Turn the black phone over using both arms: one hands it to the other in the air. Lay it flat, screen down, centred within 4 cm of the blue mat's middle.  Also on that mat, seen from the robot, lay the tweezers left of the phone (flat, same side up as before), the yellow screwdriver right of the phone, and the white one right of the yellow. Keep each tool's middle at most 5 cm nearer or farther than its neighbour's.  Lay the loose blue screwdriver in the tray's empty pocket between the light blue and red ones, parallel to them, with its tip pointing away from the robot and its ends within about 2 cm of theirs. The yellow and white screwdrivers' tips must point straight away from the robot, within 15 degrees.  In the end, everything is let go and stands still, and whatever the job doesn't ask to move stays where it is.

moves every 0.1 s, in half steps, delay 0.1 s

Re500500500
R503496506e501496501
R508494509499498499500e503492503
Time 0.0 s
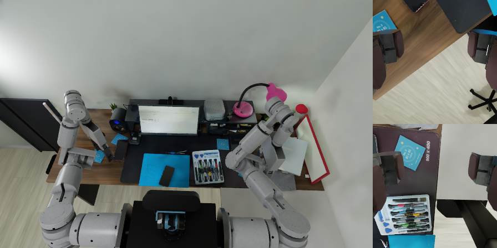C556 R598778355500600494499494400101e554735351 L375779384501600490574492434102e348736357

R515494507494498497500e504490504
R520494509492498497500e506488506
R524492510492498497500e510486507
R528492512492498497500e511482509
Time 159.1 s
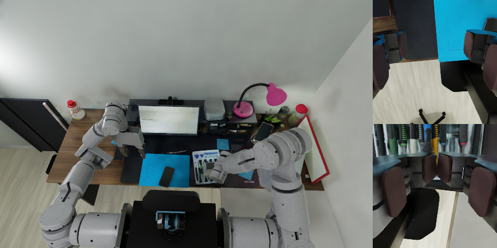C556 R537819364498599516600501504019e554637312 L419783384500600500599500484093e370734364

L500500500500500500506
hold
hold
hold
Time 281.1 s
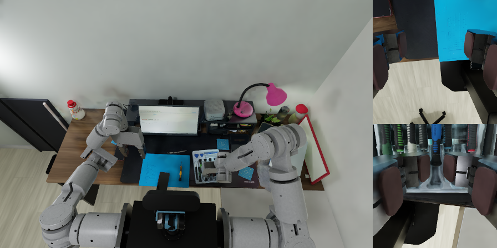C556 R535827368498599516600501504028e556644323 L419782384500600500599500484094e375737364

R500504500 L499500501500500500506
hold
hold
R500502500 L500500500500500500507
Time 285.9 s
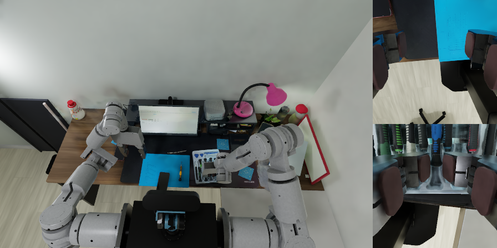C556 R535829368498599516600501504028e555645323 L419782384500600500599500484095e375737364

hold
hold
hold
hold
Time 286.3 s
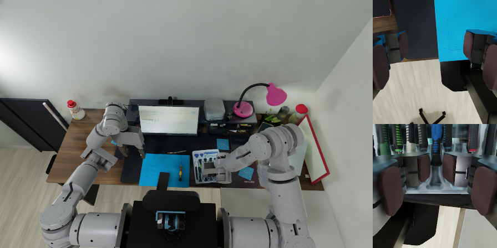C556 R535829368498599516600501504028e555645323 L419782384500600500599500484094e375737364

hold
hold
hold
hold
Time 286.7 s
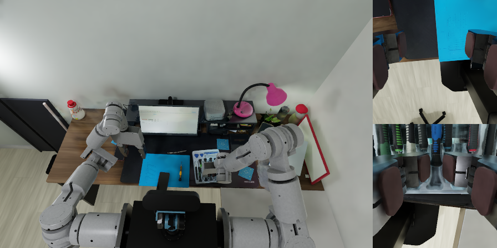C556 R535829368498599516600501504028e555645323 L419782384500600500599500484097e375737364

hold
L500500500500500500505
hold
hold
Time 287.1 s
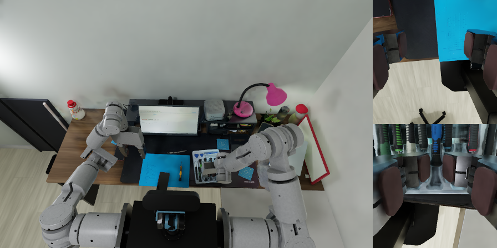C556 R535829368498599516600501504028e555645323 L419782384500600500599500484093e375737364

L500500500500500500507
hold
hold
L500500500500500500506
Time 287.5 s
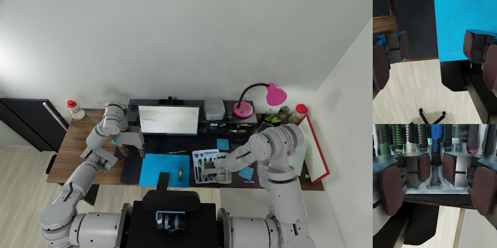C556 R535829368498599516600501504028e555645323 L419782384500600500599500484095e375737364

hold
hold
L500500500500500500505
hold
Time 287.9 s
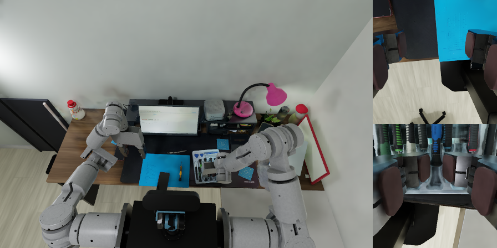C556 R535829368498599516600501504028e555645323 L419782384500600500599500484095e375737364

hold
hold
hold
hold
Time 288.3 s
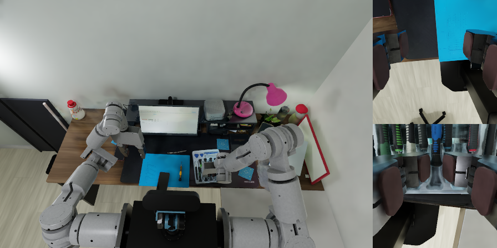C556 R535829368498599516600501504028e555645323 L419782384500600500599500484094e375737364

hold
hold
L500500500500500500505
hold
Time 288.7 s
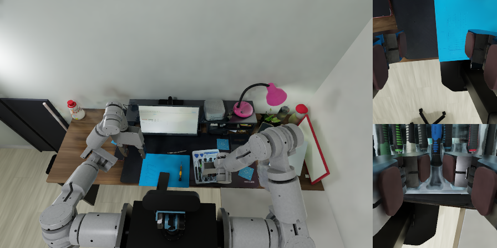C556 R535829368498599516600501504028e555645323 L419782384500600500599500484097e375737364

R500502500500500500493
R500502500500500500493 L500500500500500500505
R500502500
hold
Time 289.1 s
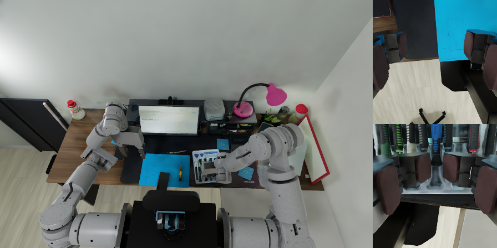C556 R535829368498599516600501504021e555645323 L419782384500600500599500484093e375737364

L500500500500500500507
hold
hold
L500500500500500500506
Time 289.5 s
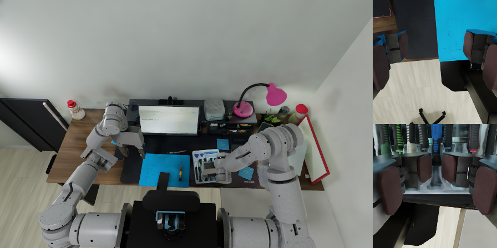C556 R535829369498599516600501504021e554645323 L419782384500600500599500484095e375737364

R500498500
R500496500
R500492500
R500492500
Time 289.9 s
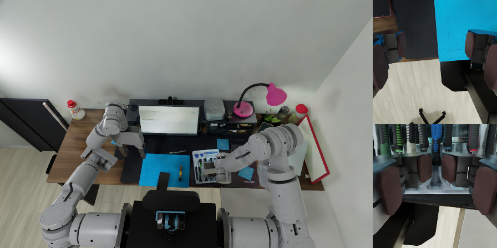C556 R536829368499599516600501504021e554645323 L419782384500600500599500484095e375737364

R500492500
R500490500
R500494500
hold
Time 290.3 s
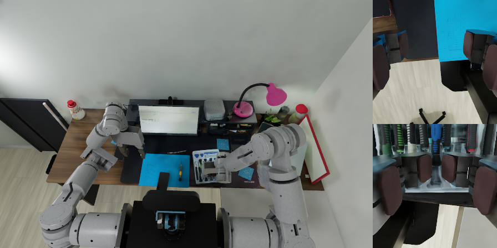C556 R536827368499599516600501504021e556644323 L419782384500600500599500484094e375737364

hold
hold
L500500500500500500505
hold
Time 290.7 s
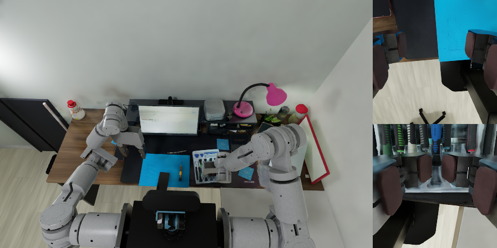C556 R536827368499599516600501504021e556644323 L419782384500600500599500484097e375737364

hold
L500500500500500500506
hold
hold
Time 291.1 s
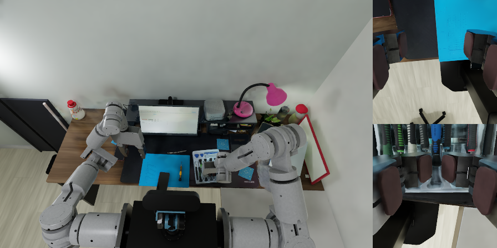C556 R536827368499599516600501504021e556644323 L419782384500600500599500484095e375737364

L500500500500500500507
hold
hold
L500500500500500500505
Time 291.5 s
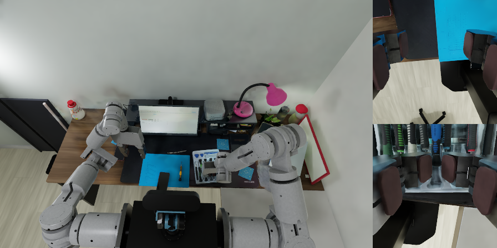C556 R536827368499599516600501504021e556644323 L419782384500600500599500484095e375737364

hold
hold
L500500500500500500505
hold
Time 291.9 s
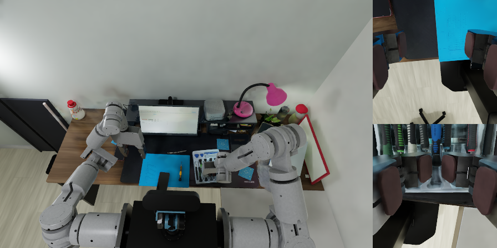C556 R536827368499599516600501504021e556644322 L419782384500600500599500484095e375737364

hold
hold
hold
hold
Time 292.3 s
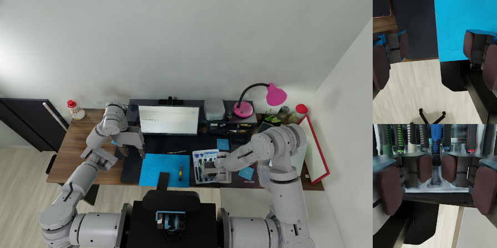C556 R536827368499599516600501504021e556644322 L419782384500600500599500484095e375737364

hold
hold
L500500500500500500505
hold
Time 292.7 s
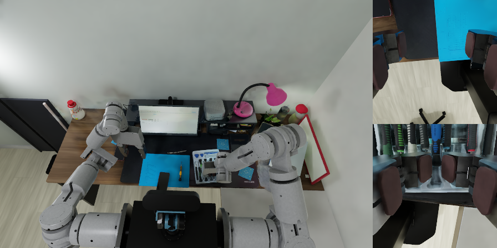C556 R536827368499599516600501504021e556644322 L419782384500600500599500484097e375737364

hold
L500500500500500500506
hold
hold
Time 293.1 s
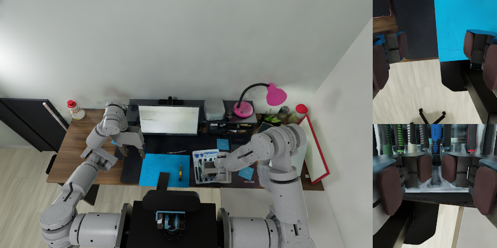C556 R536827368499599516600501504021e556644322 L419782384500600500599500484093e375737364

L500500500500500500507
hold
hold
L500500500500500500505
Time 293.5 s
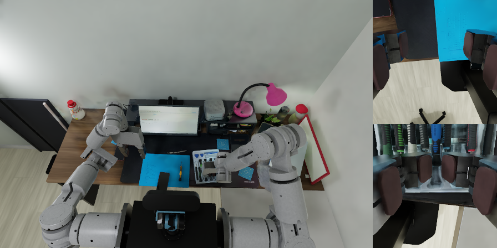C556 R536827368499599516600501504021e556644322 L419782384500600500599500484095e375737364

hold
hold
L500500500500500500505
hold
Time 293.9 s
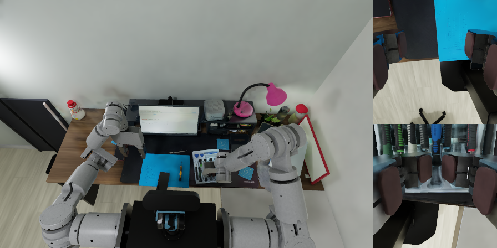C556 R536827368499599516600501504021e556644322 L419782384500600500599500484095e375737364

hold
hold
hold
hold
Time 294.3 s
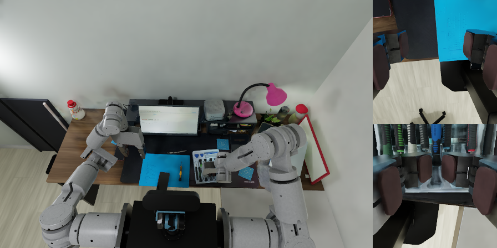C556 R536827368499599516600501504021e556644322 L419782384500600500599500484095e375737364

hold
hold
L500500500500500500505
hold
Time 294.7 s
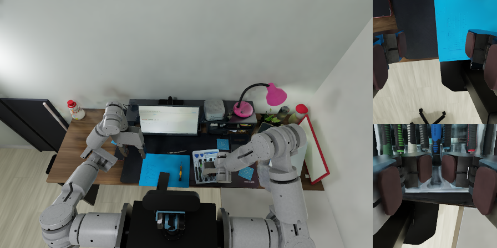C556 R536827368499599516600501504021e556644322 L419782384500600500599500484097e375737364

hold
L500500500500500500506
hold
hold
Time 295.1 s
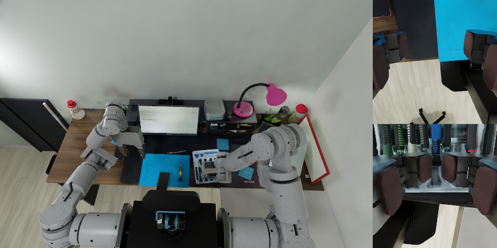C556 R536827368499599516600501504021e556644322 L419782384500600500599500484093e375737364

L500500500500500500507
hold
hold
L500500500500500500506
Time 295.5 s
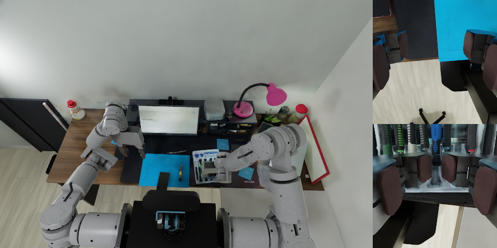C556 R536827368499599516600501504021e556644322 L419782384500600500599500484095e375737364

hold
hold
hold
hold
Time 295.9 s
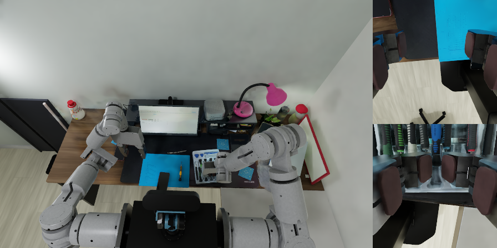C556 R536827368499599516600501504021e556644322 L419782384500600500599500484095e375737364

hold
hold
hold
hold
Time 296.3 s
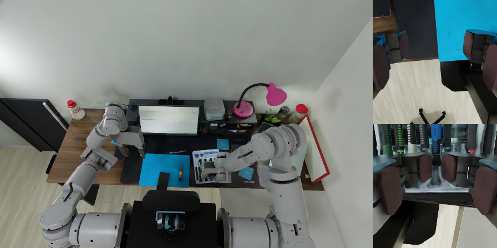C556 R536827368499599516600501504021e556644322 L419782384500600500599500484095e375737364

hold
hold
R501500499 L500500500500500500505
R500500497
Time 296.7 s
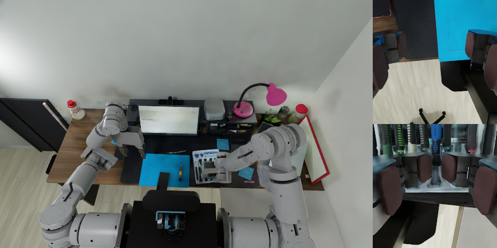C556 R536827368499599516600501504021e556644322 L419782384500600500599500484098e375737364

R500500497
R500500494 L500500500500500500507
R500500494
R501500496
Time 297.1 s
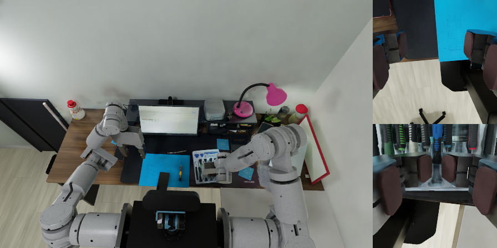C556 R535827368498599516600501505021e556643322 L419782384500600500599500484093e375737364

R500500494 L500500500500500500506
R501500496
R501500496
R500500494 L500500500500500500505
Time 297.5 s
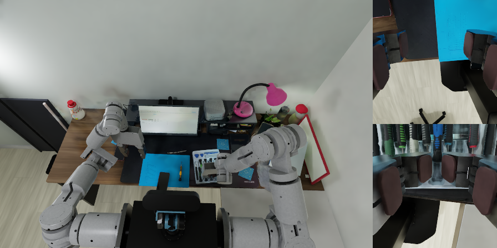C556 R535827367498599516600501505021e555643321 L419782384500600500599500484095e375737364

R500500494
R501500496
R501500496
R501500496
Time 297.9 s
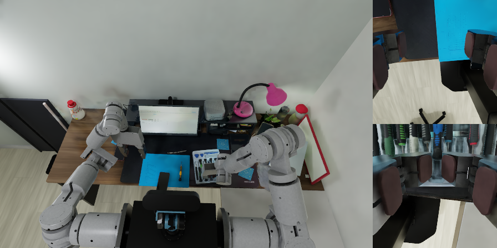C556 R535827366498599516600501504021e554643320 L419782384500600500599500484094e375737364

R500500494
R500500494
R501498496
R501498496 L500500500500500500505
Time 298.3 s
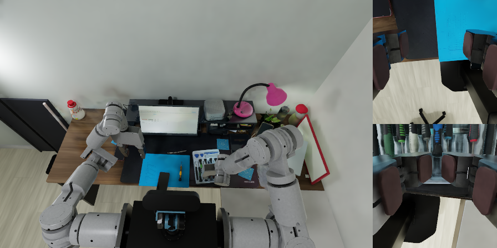C556 R536827365498599516600501504021e552643318 L419782384500600500599500484094e375737364

R501500496
R500500497
R500500497 L500500500500500500505
R500500494
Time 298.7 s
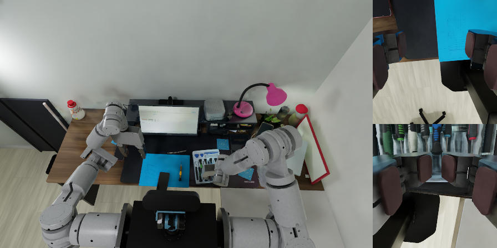C556 R536826364498599516600501504021e550642317 L419782384500600500599500484096e375737364

R500500494
R501498496 L500500500500500500507
R501498496
hold
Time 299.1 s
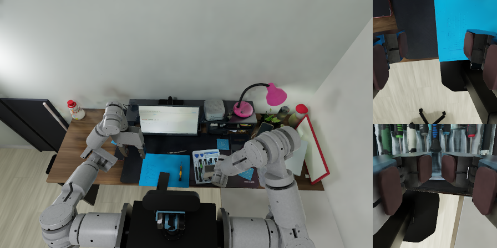C556 R536826363498599516600501504021e549642316 L419782384500600500599500484093e375737364

R500500497 L500500500500500500506
R500500494
R500500494
R501500496 L500500500500500500505
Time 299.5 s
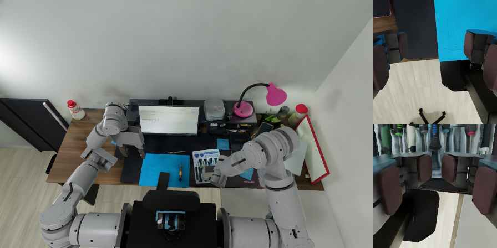C556 R536826362499599516600501504021e548642315 L419782384500600500599500484096e375737364

hold
hold
hold
hold
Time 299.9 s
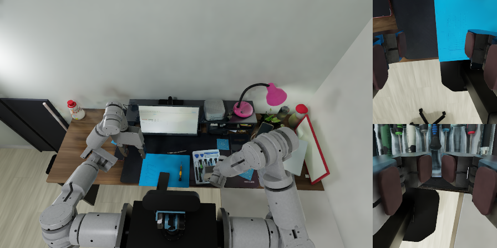C556 R537826362499599516600501504021e547642314 L419782384500600500599500484095e375737364

hold
hold
hold
L500500500500500500505
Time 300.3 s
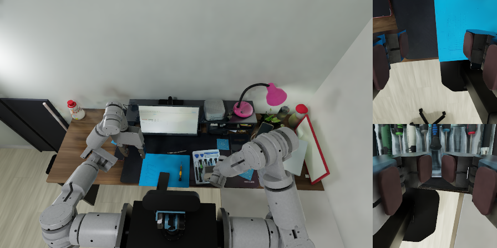C556 R536826362498599516600501504021e547642314 L419782384500600500599500484095e375737364

hold
hold
L500500500500500500506
hold
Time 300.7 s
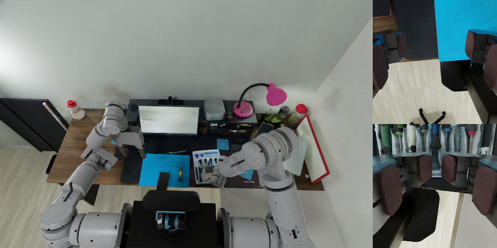C556 R536826362498599516600501504021e547642314 L419782384500600500599500484097e375737364

hold
L500500500500500500506
hold
hold
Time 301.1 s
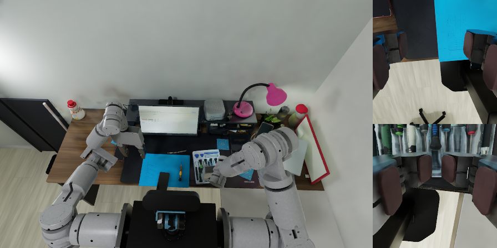C556 R536826362498599516600501504021e547642314 L419782384500600500599500484093e375737364

L500500500500500500506
hold
hold
L500500500500500500505
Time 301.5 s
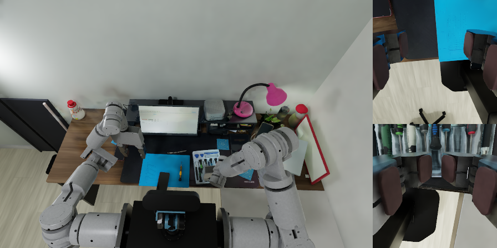C556 R536826362498599516600501504021e547642314 L419782384500600500599500484095e375737364

hold
hold
hold
hold
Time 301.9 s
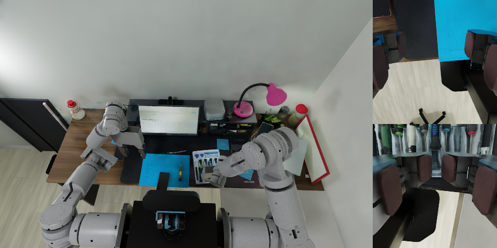C556 R536826362498599516600501504021e547642314 L419782384500600500599500484094e375737364

hold
hold
hold
L500500500500500500505
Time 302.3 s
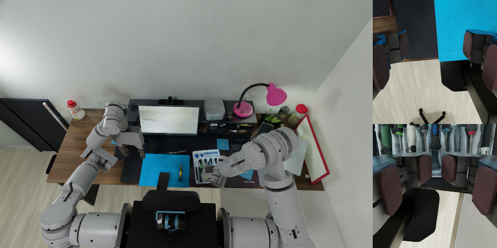C556 R536826362498599516600501504021e547642314 L419782384500600500599500484094e375737364

hold
hold
L500500500500500500506
hold
